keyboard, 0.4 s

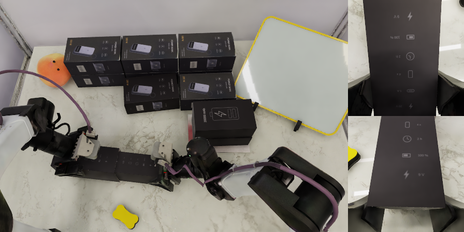R -78 810 242, -94 32 10, 10 -1 99, 59. L -269 777 267, 60 80 -7, -11 0 -99, 74. Camera 850, -2 89 47, 100 2 0

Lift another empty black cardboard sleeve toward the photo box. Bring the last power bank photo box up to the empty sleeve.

R> a40 w4 q1 x14 L> a1 r3 x2
